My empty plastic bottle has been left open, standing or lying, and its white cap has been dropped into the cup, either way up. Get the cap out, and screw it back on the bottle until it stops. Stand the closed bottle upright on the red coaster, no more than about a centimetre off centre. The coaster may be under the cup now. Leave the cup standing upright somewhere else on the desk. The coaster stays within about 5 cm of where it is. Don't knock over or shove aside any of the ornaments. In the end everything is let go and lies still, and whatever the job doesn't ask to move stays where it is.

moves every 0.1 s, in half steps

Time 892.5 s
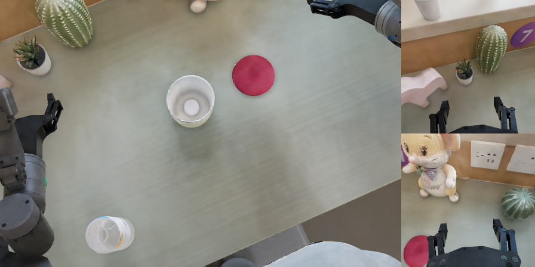C579 R554713357450559564578500562072e599702241 L426711304479556580597501524073e448702179

R494502494504494495460
R485502488510488489460
R477506480515480482473
R473508474518476479492
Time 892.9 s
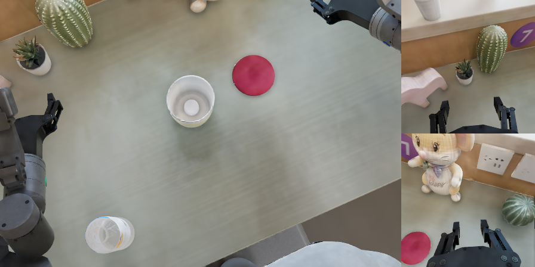C579 R551713355449558564573490568034e602701240 L426711304479556580597501524073e448702179

R472510471520474477500
R472510471520474477500
R472510471519474477500
R470510471519474477500
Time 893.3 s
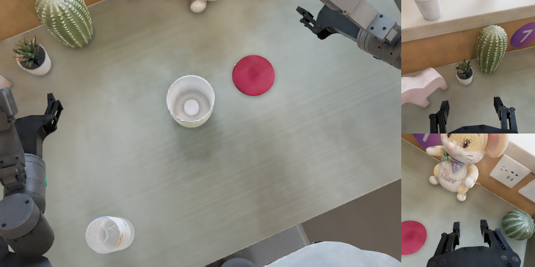C579 R545714350446557563554465577033e609698237 L426711304479556580597501524073e448702179

R470510471519474477500
R470510471519474477500
R472508471518474479500
R472508471518474479500
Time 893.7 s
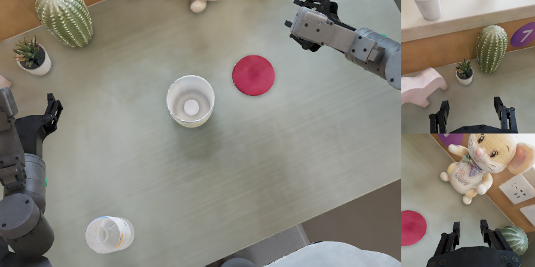C579 R539715344444557561532447579033e615694237 L426711304479556580597501524073e448702179

R472510471520474477500
R470510471520472477500
R470510471519472477500
R469508473519474477500
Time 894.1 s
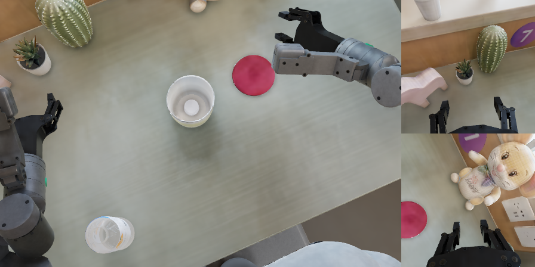C579 R533717339443558558507433574033e621690239 L426711304479556580597501524073e448702179

R467508472520474479500
R467506472520474479500
R469506473520474477500
R469504473520472479500
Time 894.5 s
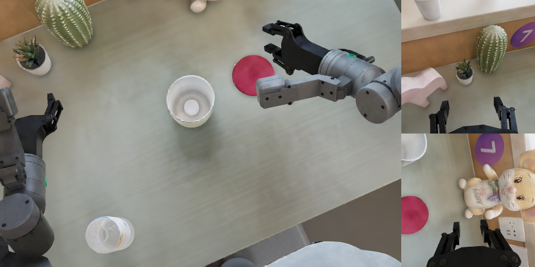C579 R527719334441558556483423562033e625687243 L426711304479556580597501524073e448702179

R469506473520474479500
R469506474520474477500
R465506471520472479500
R469506473520474479500
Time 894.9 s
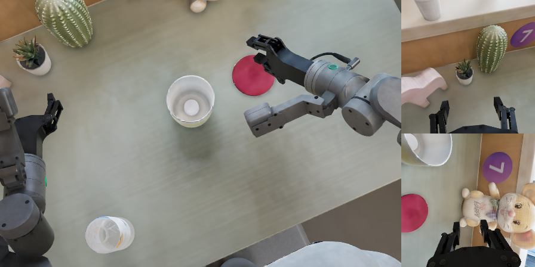C579 R521720329441560554460420545033e627684248 L426711304479556580597501524073e448702179

R469508473520474479500
R467506472518474479500
R469508473519474477500
R467506474520472477500
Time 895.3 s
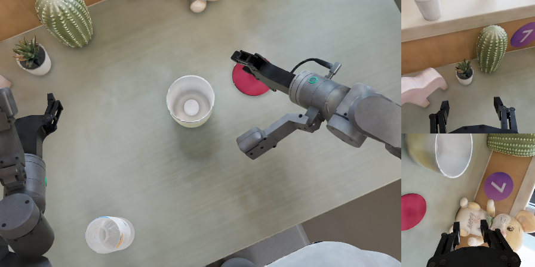C579 R515722324441562551440423524033e626683254 L426711304479556580597501524073e448702179

R469508473520472479500
R469506474520474479500
R469508473520474479500
R467506472520474479500
